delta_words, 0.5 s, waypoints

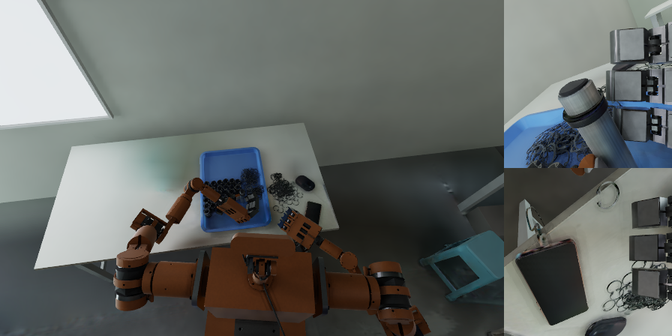R 229 1339 497, 32 93 17, 3 17 -98, 59, tips -132 -49 135, -160 -116 132, -137 -145 130, -113 -170 117. L -49 1333 711, 23 10 97, 96 -20 -21, 26, tips -135 63 125, -126 99 122, -98 121 122, -74 144 110. Camera 1399, 0 83 56, 100 0 0

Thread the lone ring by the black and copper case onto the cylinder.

R left 4 down 15 away 9 tipaway 13 tipleft 10 close 9t500499499i509507500m509508500r509508500 L down 2 near 1 tipaway 0 close 1t500499501i500500500
